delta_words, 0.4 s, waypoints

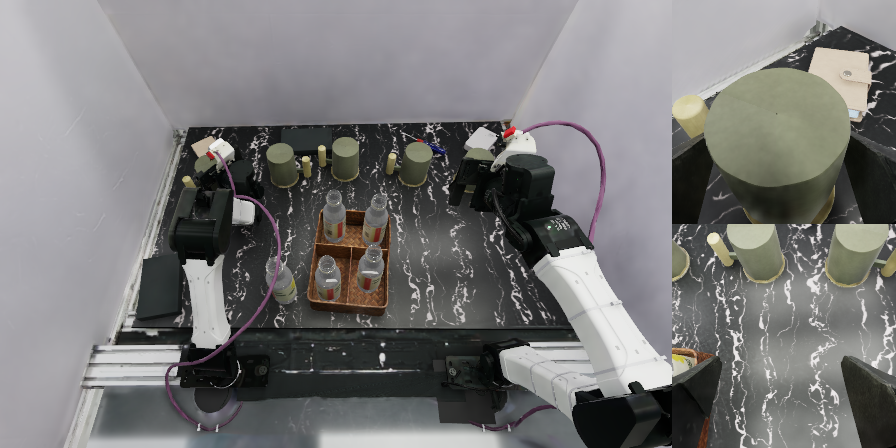R 296 595 439, -2 46 89, 100 9 -2, 90. L -365 770 629, -79 2 61, 61 3 79, 91. Camera 853, -1 86 50, 100 1 0

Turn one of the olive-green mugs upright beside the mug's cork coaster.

R right 0 L right 1 away 1 cw 1
